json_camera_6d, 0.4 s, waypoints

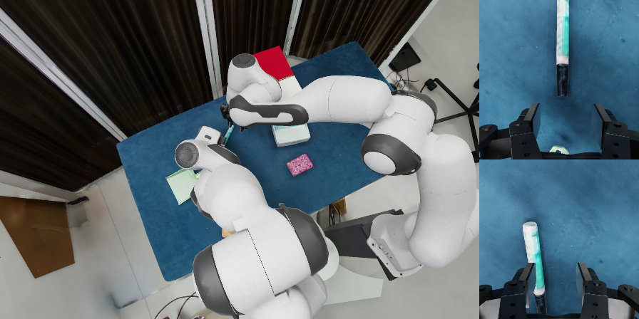R -14 -132 1139, -8 48 88, 89 43 -15, 36. L -93 -20 1093, 14 -2 99, 92 38 -12, 45. Camera 1135, 0 -29 -96
{"right": {"position": [-0.014, -0.132, 1.139], "rotation": [0.447, -0.768, 0.458, 0.891, 0.428, -0.152], "gripper": 0.036}, "left": {"position": [-0.093, -0.020, 1.093], "rotation": [0.373, -0.925, -0.074, 0.917, 0.380, -0.117], "gripper": 0.045}}

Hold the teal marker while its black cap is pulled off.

{"right": {"position": [-0.035, -0.145, 1.150], "rotation": [0.403, -0.791, 0.461, 0.912, 0.390, -0.128], "gripper": 0.036}, "left": {"position": [-0.094, -0.021, 1.095], "rotation": [0.371, -0.926, -0.073, 0.918, 0.377, -0.119], "gripper": 0.045}}
